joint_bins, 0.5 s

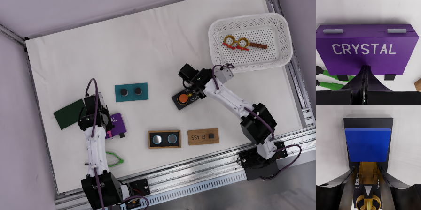R joints 31 123 95 -69 20 107, 349 -126 42, 9 -36 -93, -96 -26 0, 29. L joints 0 100 68 -53 -2 -4, 291 309 55, 9 1 -100, 7 -100 0, 0. Camera 219 108 1322, 8 -2 -100, -26 -97 0

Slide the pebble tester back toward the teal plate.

127 132 136 142 129 79 42 128 128 128 128 128 128 0
